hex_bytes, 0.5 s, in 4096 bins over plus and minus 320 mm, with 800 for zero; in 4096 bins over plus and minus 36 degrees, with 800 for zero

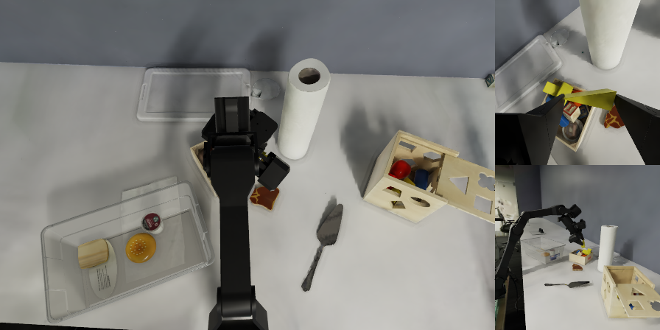R 5 610 353, 18 79 59, 78 25 -57, 58. Camera 779, 0 89 45, 100 0 0

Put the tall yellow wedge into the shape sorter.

A1CB0682A6D393B53ECA3
